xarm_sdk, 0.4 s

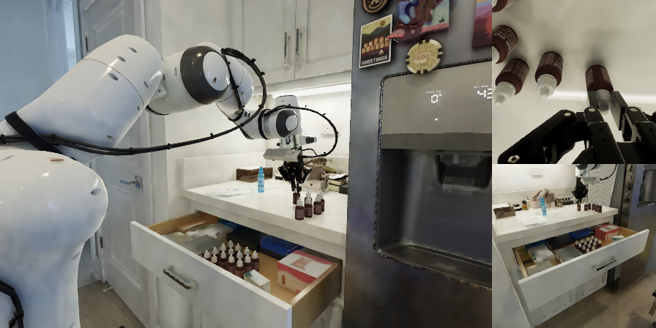R 791 -199 69, 23 -9 -97, 34 94 0, 19. Camera -183 -369 278, 93 36 -12, 36 -93 0
arm.set_servo_cartesian([790.7, -199.2, 69.1, -179.8, 14.5, 160.4])
arm.set_gripper_position(182)

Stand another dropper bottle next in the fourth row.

arm.set_servo_cartesian([730.1, -156.4, 97.9, -180.1, 13.6, 160.0])
arm.set_gripper_position(0)
